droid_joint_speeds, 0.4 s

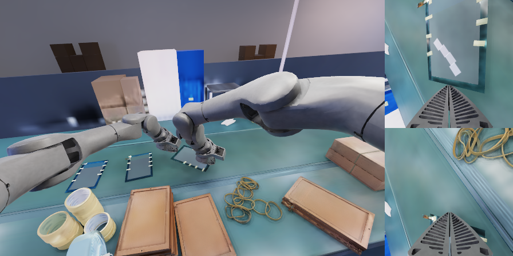R joints 22 10 -124 -52 -80 67 19, 500 -54 69, 46 -29 -84, -75 38 -54, 0. L joints 6 37 76 -65 20 0 -46, 611 153 70, 51 -23 -83, -73 40 -56, 0. Base. Camera -115 26 632, 87 3 -50, 1 -100 -4

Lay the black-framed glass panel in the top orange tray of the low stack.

[-0.01, 0.02, -0.02, 0.03, -0.01, 0.03, -0.03, 1.00, 0.00, 0.00, 0.01, 0.00, 0.02, 0.02, 0.01, 1.00, 0.005, -0.043, -0.003]
